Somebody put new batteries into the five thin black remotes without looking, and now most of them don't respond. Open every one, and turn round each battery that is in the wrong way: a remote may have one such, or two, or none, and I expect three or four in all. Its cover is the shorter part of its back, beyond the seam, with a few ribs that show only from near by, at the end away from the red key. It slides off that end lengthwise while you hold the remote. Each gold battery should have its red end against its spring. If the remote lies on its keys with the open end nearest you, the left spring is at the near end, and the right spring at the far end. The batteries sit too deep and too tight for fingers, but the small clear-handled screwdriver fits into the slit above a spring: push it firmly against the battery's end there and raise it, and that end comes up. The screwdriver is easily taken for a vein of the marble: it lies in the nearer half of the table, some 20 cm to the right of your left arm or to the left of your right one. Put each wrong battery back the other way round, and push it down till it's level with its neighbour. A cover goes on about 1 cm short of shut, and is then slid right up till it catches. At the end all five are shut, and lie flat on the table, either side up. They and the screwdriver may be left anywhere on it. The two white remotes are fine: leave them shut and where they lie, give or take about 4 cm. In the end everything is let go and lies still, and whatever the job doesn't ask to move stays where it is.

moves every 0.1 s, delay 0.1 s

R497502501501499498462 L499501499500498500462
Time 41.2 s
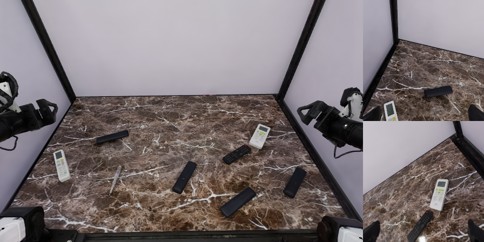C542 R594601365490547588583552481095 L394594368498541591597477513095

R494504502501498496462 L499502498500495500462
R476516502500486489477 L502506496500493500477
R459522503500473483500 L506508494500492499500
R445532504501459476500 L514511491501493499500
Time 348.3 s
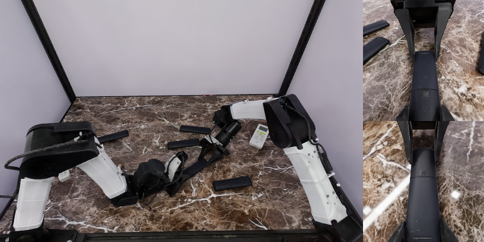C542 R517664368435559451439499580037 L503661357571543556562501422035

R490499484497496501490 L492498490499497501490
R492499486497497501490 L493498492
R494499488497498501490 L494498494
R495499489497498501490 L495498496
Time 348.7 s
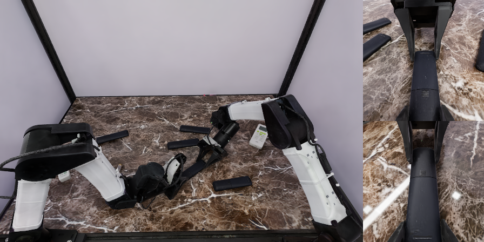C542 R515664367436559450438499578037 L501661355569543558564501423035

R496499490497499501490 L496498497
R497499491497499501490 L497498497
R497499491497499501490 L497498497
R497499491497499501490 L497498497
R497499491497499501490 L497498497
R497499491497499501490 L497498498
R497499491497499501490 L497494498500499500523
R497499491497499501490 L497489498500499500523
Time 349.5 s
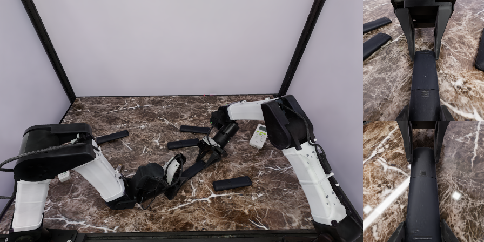C542 R515664366436558450437499578037 L501661354569544558564501423039

R498500492497499501490 L493492495499499502518
R507501502 L492489494500500502500
R513503511500503498490 L484478492500502503500
R514504511501503498490 L478466489500505505500
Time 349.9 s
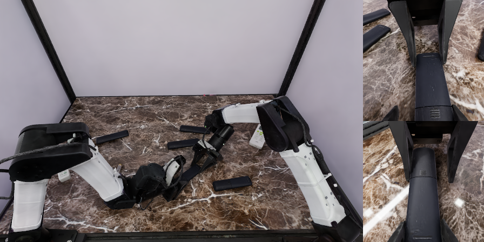C542 R511662362436554445435500576037 L498663353566550556563502423057

R514495509502502497490 L461461495500509510500
R513487504502500497490 L453457503501513512500
R516483505504504498490 L440461519501514514500
R519480509506508498490 L431470528500515517500
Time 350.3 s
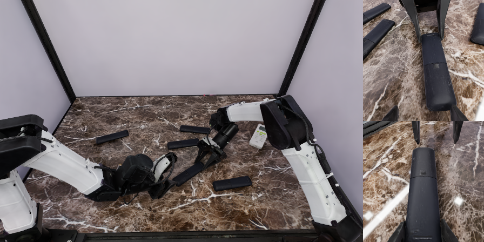C542 R515662363435554446438503578037 L483653354562560550558508419057

R529477517509518499490 L432478528498520516500
R534472529513526500490 L435482526496523514500
R547473530513536500490 L442480530496524507500
R555475531513542500490 L448474536497525501500
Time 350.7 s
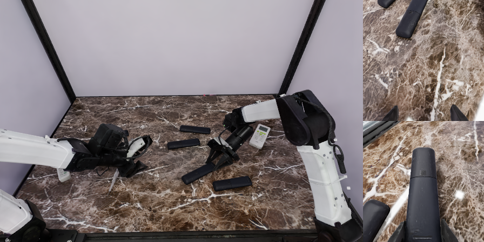C542 R528658363427556460456506590037 L457652367552576539549510414057

R561481527511546500490 L451473541499524493500
R563484528511548501490 L451477544500523489500
R561491525511545501490 L450484547503520483500
R562496522511541501490 L449486551507516479500
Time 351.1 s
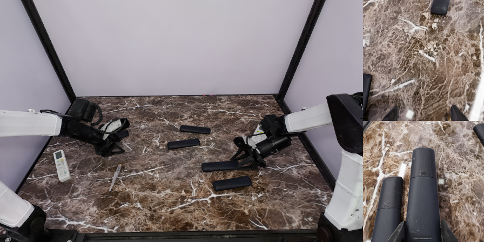C542 R550656361418557498502507600037 L435650383558577526541500409057

R554502521511531500490 L451489553513510477500
R548506519511524499490 L453491554517506478500
R534509521511515498490 L468496538515504483500
R525511520510509498490 L481499527513503487500
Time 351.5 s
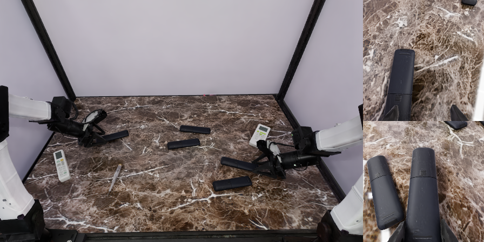C542 R566660361421557522532508595037 L415655397570566527542493410057

R514510518508504498490 L496492516512504492500
R507511514506502498490 L503485514513504494500
R503506512507500498490 L505479516514504496500
R502501512508500498490 L505479516513503496500
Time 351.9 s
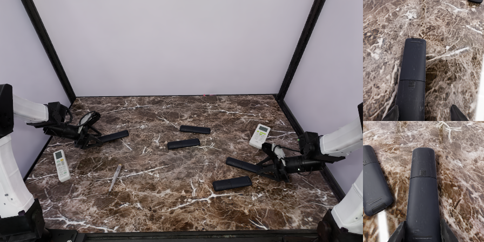C542 R569663362421557525535508593037 L413658397573563526541490409057

R503501511507500497490 L504480516513503497500
R503500510506500497490 L504480516513503497500
R503500510506500497490 L503482515512503498500
R503500510506500497490 L502484512510502499500
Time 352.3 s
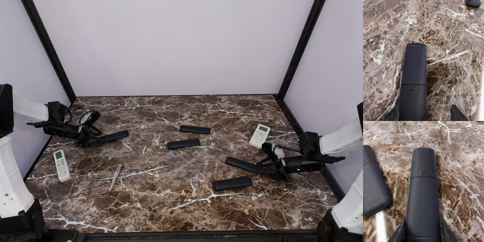C542 R569663363421556525535507593037 L414656399575560528540494408057

R503500510505500498490 L501488508507501499500
R502500508504501498490 L500492504503500500500
R502500506503501498490 L500494502
R501500505 L499496501
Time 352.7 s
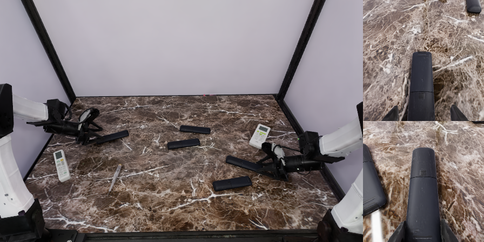C542 R570663365422556528535502594037 L414654401576558531539498408057

L499497500
hold
hold
L500502498
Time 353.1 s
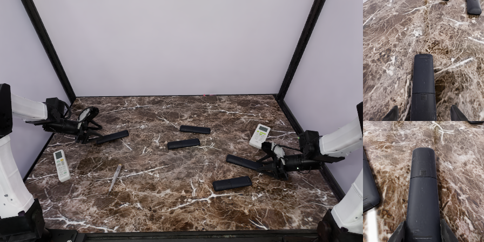C542 R570663365423557529536500593037 L414653401576557532539500408057

L499502498
L500502498
L499502498
L500502498
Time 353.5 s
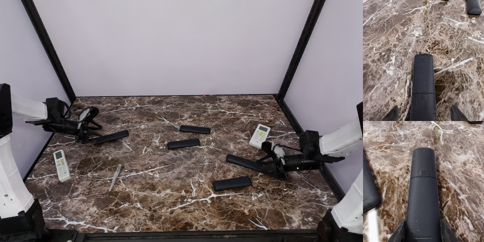C542 R570663366423557529536501593037 L414653401576557532539500408057

L499502499
L500502499
L499502499
L499502500
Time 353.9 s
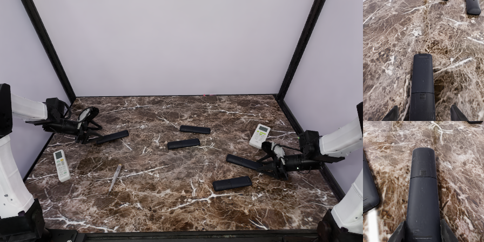C542 R570663365423557529536501593037 L414653401576558531539499408057

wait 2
R500499499500499500521 L504505507501500501500
R500498499500499500521 L509508514503500501500
R501495493497499501520 L512517515
R501492486494498501500 L515526514502501500500
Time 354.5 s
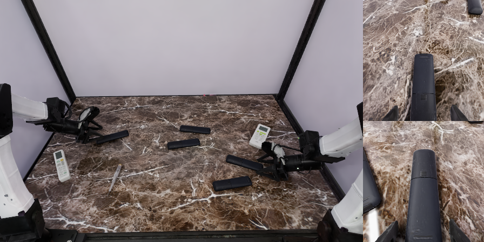C542 R570663365423557528536503593057 L416653403575558532539501408057

R504478490496499501500 L511532507
R506465496 L506534502497500499500
R500459508503498500500 L503525500
R491458516506496499500 L502519498
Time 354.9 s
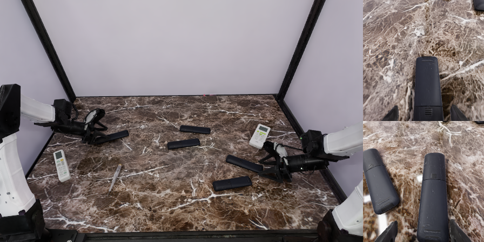C542 R570656361422557526535506593057 L418658405575558532538501408057

R472470516506490499500 L502516497
R456481512504485500500 L502515496
R444492511502481500500 L502515496
R440499512501480500500 L502515496
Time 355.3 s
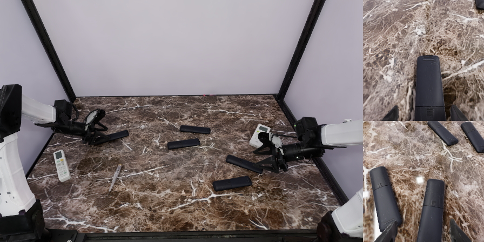C542 R558648363419556517521501598057 L418659405575557532539501408057

R438508513500479499500 L502514495
R437512515502478499500 L502511495
R451513517503484500500 L502505496
R464513517503489500500
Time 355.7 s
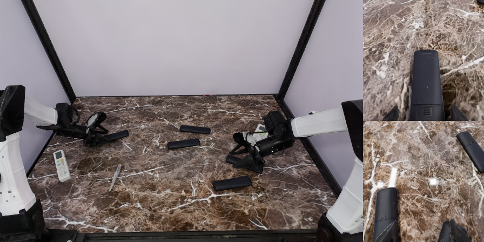C542 R539652364418557495497504600057 L418663404575558531539499408057

R483508514503495501500
R491503514504498501500
R495499513504499501500
R495498512504499501500
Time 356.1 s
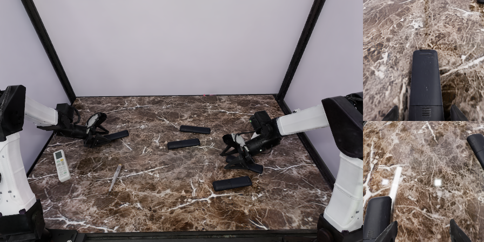C542 R536655364418557492494505600057 L418663404575558531538499408057

R495498512504499501500
R495499512504499501500
R496499510504499501500
R497501505
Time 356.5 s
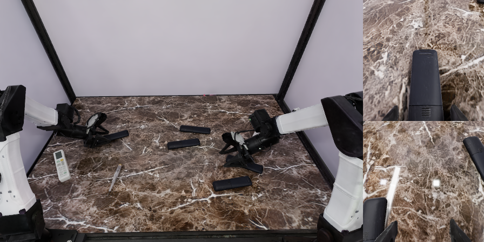C542 R535654367418557493493503600057 L418663404575558531538499408057

R499501502
hold
hold
hold
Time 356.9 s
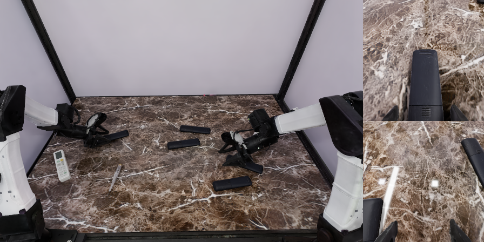C542 R534654367418557493493501600057 L418663404575558531538499408057

hold
hold
L500498500500501500460
L500498500500501500460
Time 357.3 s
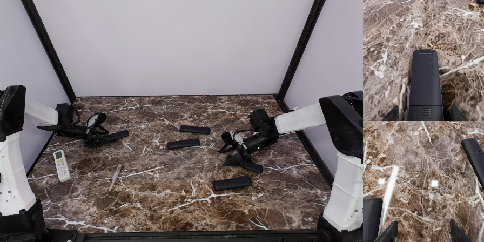C542 R534654368418557493492501600057 L418663404575558531538499408042

L501498500500501500460
L500498500500500500463
L501489497497499500463
L501481495494497501463
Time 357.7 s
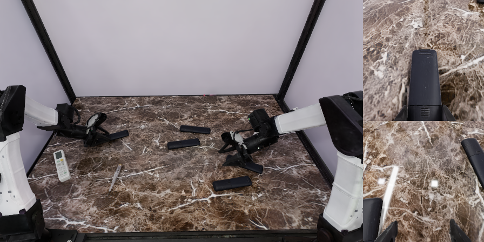C542 R534654368418557493492501600057 L418663404576558531538499408037

L512469488492495505490
L522459484491494510490
L541454479494492515490
L552458473494491518490
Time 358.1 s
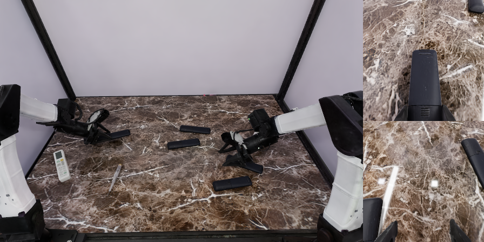C542 R534654368418557493492501600057 L426652399571565527540495408037

L560468470496486518490
L561475473499482516490
L562481476504477510490
L564481482511474505490
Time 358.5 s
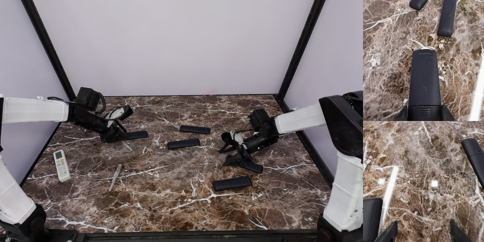C542 R534654368418557493492501600057 L451643384559576526542498409037

L568482485515473495490
L572481488518472487490
L574486488518472480490
L575488487517473474490
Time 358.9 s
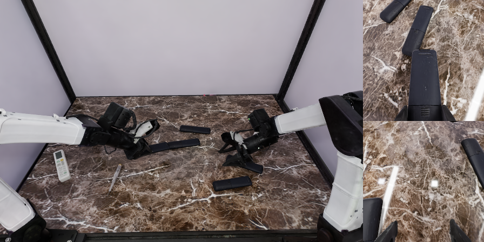C542 R534654368418557493492501600057 L474645368555574538552505415037

L571501485513478475490
L564515483509482478490
L551518489507486482490
L543515494507489485490
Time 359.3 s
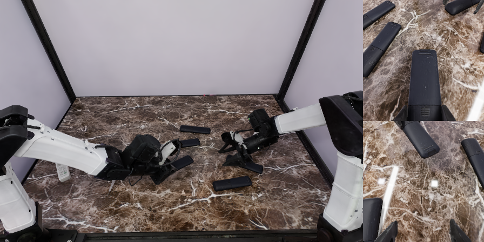C542 R534654368418557493492501600057 L495655354560567545558502419037

L530508505507490487490
L522502511507491488490
L514499515506492490490
L509502514504493494490
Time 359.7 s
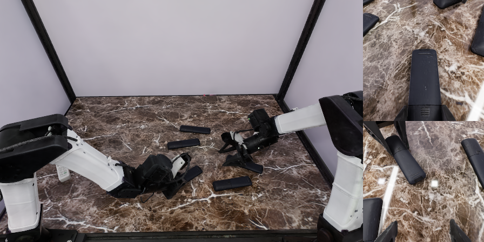C542 R534654368418557493492501600057 L500662352562562548561500421037

L506500512504494495490
L504499511503495497490
L502498510503495497490
L502498510503495498490
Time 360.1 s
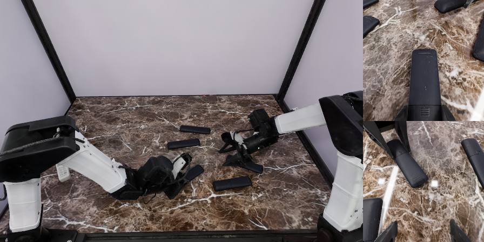C542 R534654368418557493492501600057 L501662352563561549562499421037

L502498510503495498490
L502498510503495498490
L502498509503496498490
L501497507502496498490
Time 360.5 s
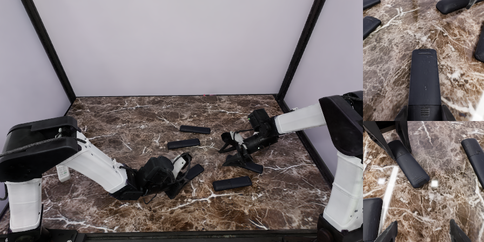C542 R534654368418557493492501600057 L502662353562560551563500423037

L501497505501498499490
L501497504
L501497502
L501497501
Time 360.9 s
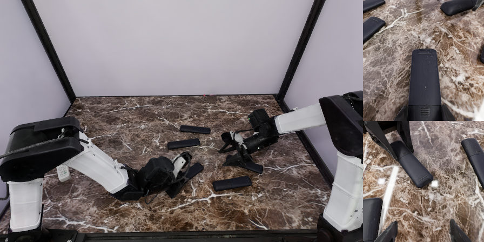C542 R534654368418557493492501600057 L502662354561559552565500424037

L502497500
L502497500
L502497500
L501497500
L501497500
L501497500
L502497499
L502497499
L502497499
L501497500
L501497500
L501497500
L501498500
R496501495499496500511 L501497500501500499521
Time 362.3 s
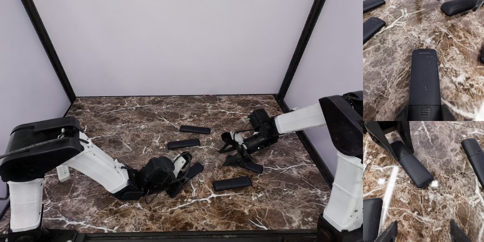C542 R534654368418557493492501600057 L502662354561559552565500424037

R492502490498493499511 L501497500501500499521
R488503485497486499507 L503490501503499496520
R485505478497480499500 L504483503505499493500
R482505478496475500500 L500484500506499491500
